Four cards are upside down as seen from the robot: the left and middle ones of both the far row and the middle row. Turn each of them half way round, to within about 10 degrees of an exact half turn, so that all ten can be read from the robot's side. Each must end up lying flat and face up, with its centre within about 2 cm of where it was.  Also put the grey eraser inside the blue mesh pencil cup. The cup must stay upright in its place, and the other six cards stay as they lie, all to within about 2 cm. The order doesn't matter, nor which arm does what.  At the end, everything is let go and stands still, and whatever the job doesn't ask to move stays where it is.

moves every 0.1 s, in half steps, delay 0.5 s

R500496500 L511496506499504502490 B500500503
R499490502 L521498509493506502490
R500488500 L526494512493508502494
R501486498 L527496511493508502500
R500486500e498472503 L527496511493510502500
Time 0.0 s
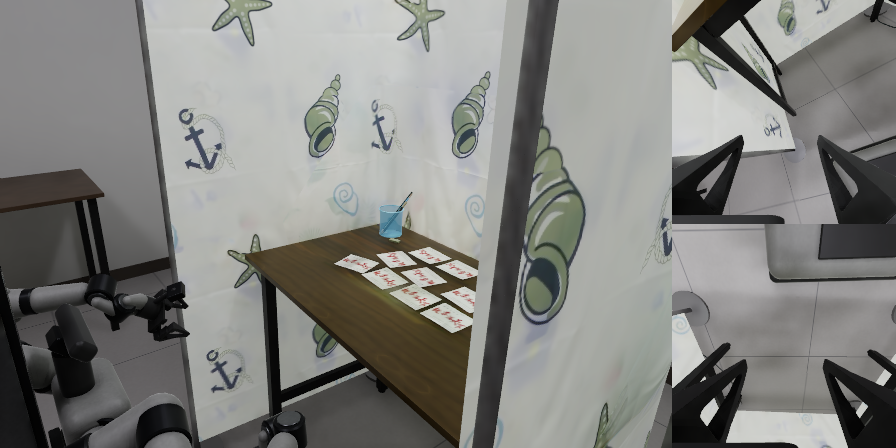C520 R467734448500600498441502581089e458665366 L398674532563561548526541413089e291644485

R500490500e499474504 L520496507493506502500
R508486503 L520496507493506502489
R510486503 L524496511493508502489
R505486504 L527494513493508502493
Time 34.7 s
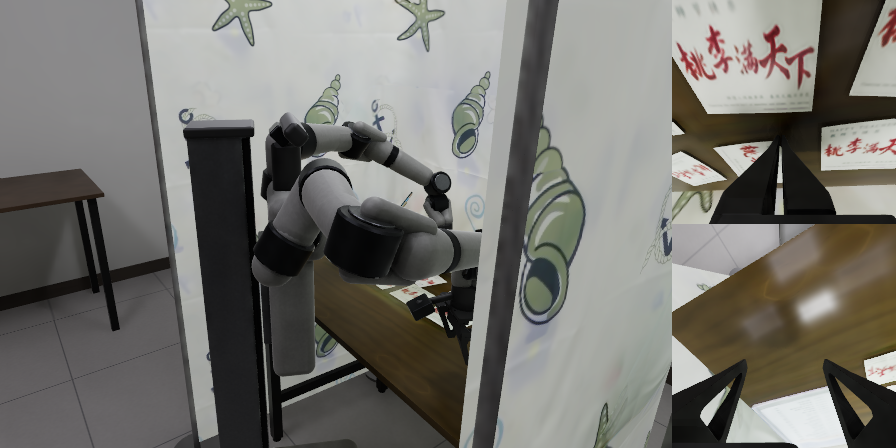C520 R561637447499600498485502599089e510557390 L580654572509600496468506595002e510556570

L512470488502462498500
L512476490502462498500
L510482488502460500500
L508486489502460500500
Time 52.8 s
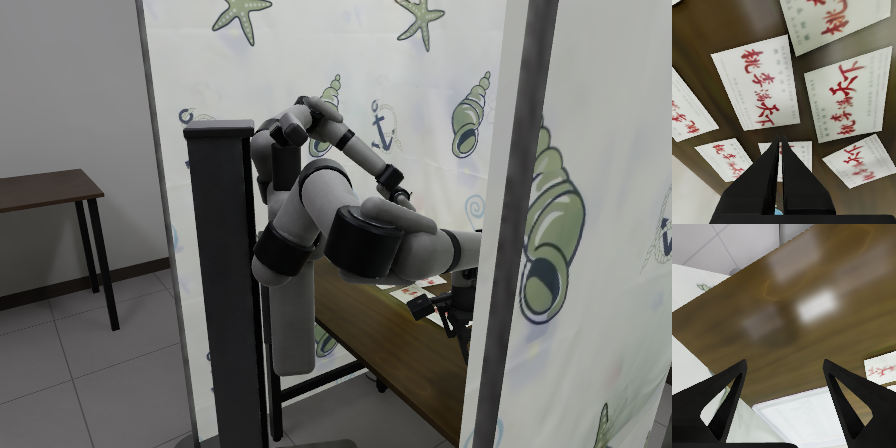C520 R561637447499600498485502599089e510557390 L553646570507600497403506476002e480541576

L493508503500484500500
L497514504
L499516504
L501512504
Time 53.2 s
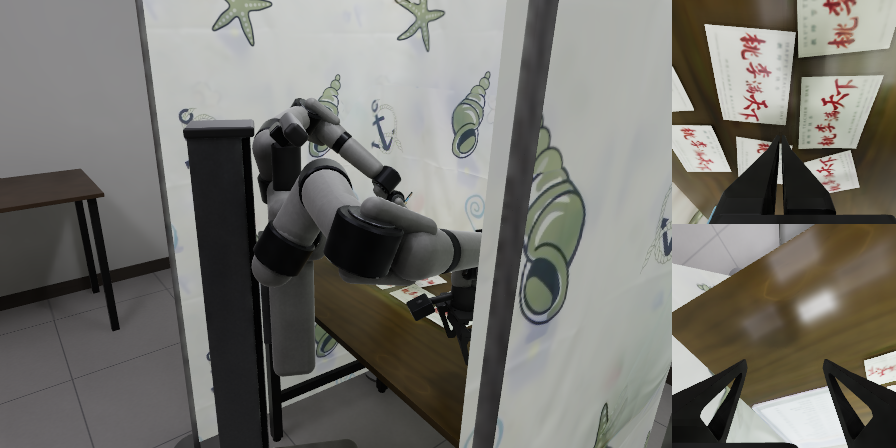C520 R561637447499600498485502599089e510557390 L548647568507600497413504452002e478542578

L503510505
L503510505
L503506507
L505502505
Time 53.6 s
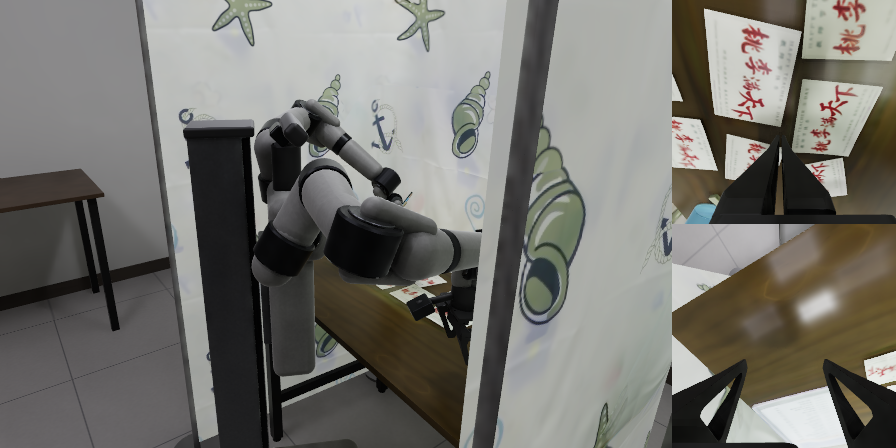C520 R561637447499600498485502599089e510557390 L547649568507600496417504444002e478543578

L505498505
L505498505
L505498505
L505498505
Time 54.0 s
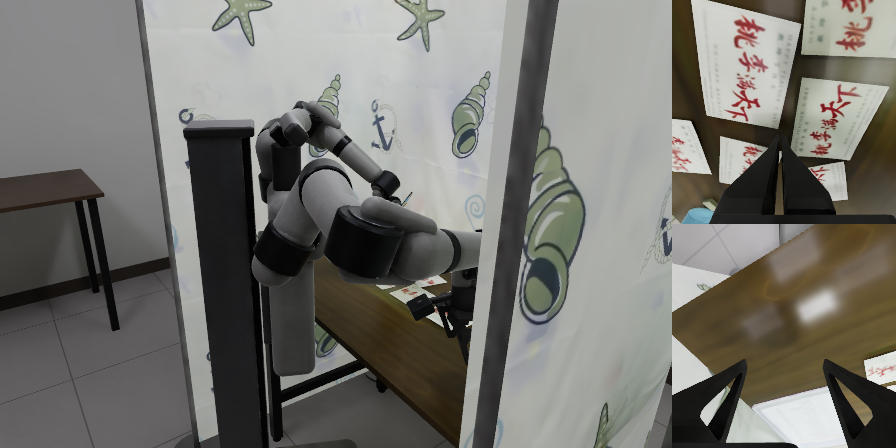C520 R561637447499600498485502599089e510557390 L546651568506600496418503443002e478544579

L506500503
hold
hold
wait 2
L505506497
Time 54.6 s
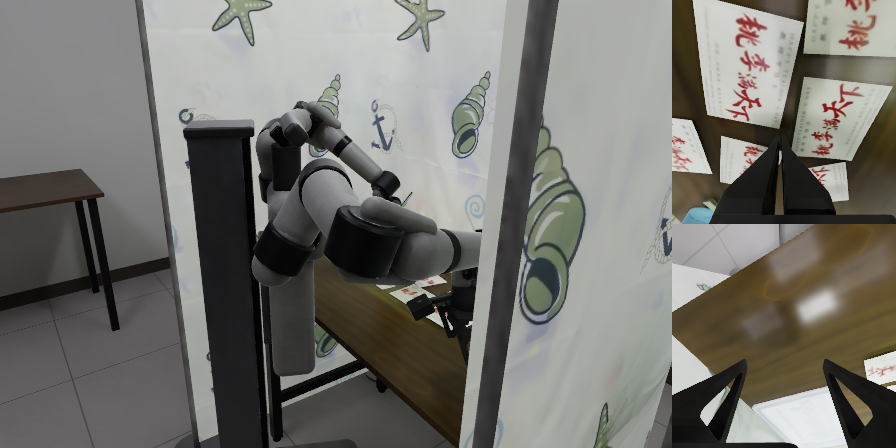C520 R561637447499600498485502599089e510557390 L546651569507600497418504443002e479544579

L508512491
L504514490
L499512496
L500508502
L500506502
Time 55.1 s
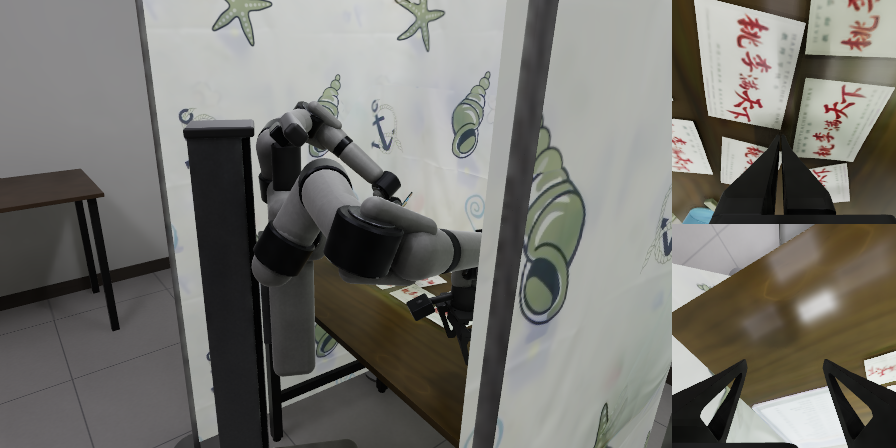C520 R561637447499600498485502599089e510557390 L547651569507600497418504443002e479545579

L498504500
L498504500
L501504504500506502500
L505504509500512502500
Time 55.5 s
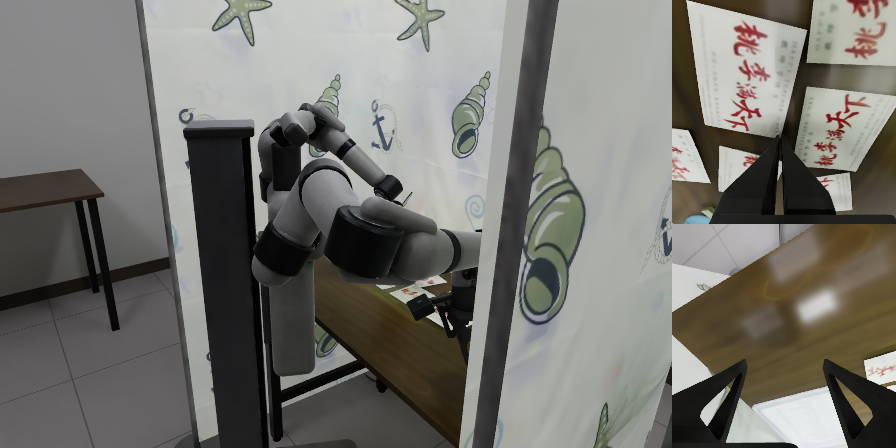C520 R561637447499600498485502599089e510557390 L548654567507600497418504443002e482546579

L511504516502522502500
L517502521502528500500
L518502523502534502500
L516502523502534502500
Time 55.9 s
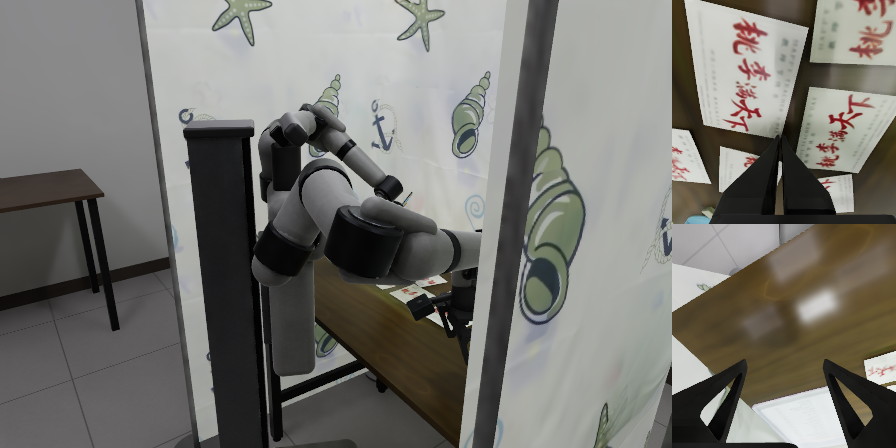C520 R561637447499600498485502599089e510557390 L548654568508600497418505443002e482546579

L516502523502536502500
L515504521502538502500
L515504517502540502500
L512504510501540504500
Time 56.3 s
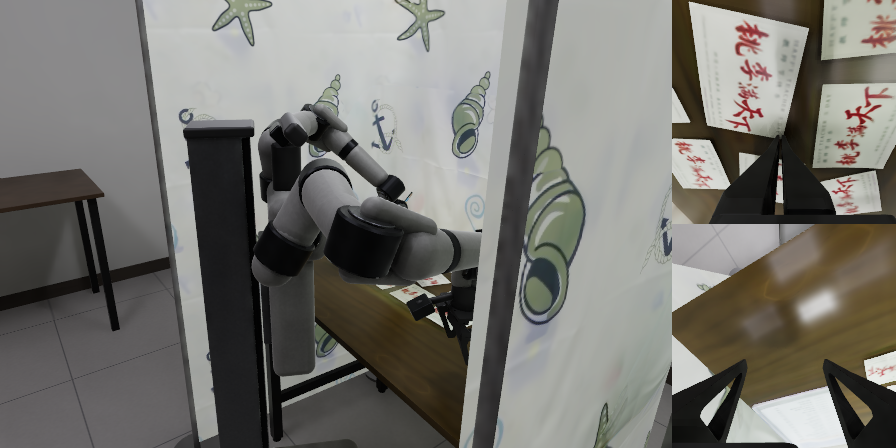C520 R561637447499600498485502599089e510557390 L553654570509600495410506456002e483546579

L515504507501540504500
L517504507502540502500
L521504506502540502500
L520504503502540502500
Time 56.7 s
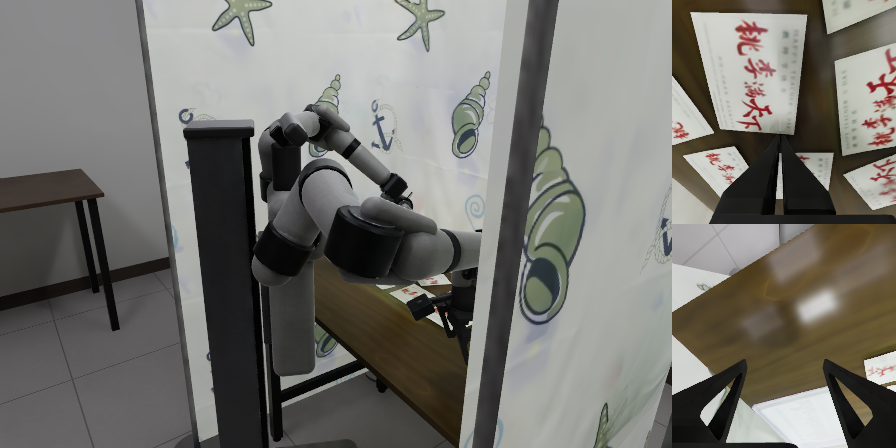C520 R561637447499600498485502599089e510557390 L558654574508599494402507481002e485547579

L520504503502540502500
L518504503502540502500
L518504503502540502500
L516504501504540503500
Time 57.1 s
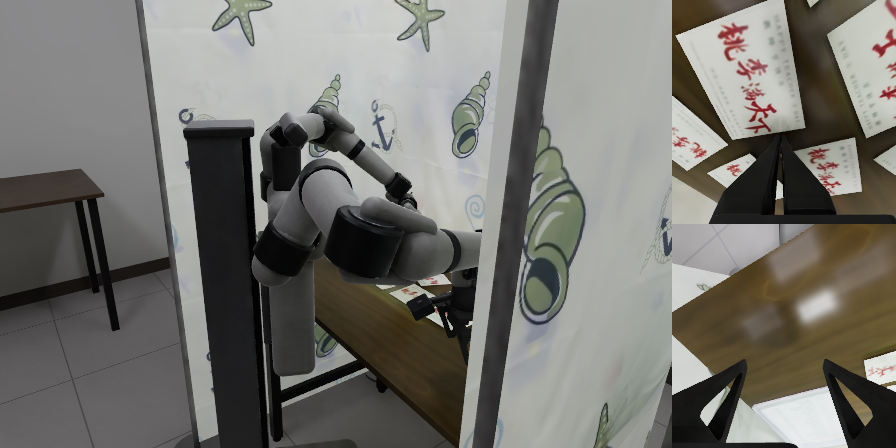C520 R561637447499600498485502599089e510557390 L562654576506600492401506508003e489548578

L514504500504540503500
L512504500502540502500
L513504498502538502500
L513504498502538500500
